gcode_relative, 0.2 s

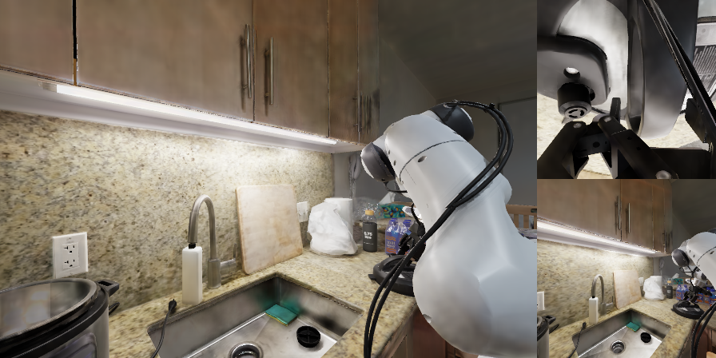R 247 -585 85, 42 28 -86, -55 83 1, 60. Camera 52 377 407, 68 -73 0, -73 -68 -1

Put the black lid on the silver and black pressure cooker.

G91 G1 X0.1 Y0.1 Z-0.4 A0.0 B0.0 C0.0 S55.7
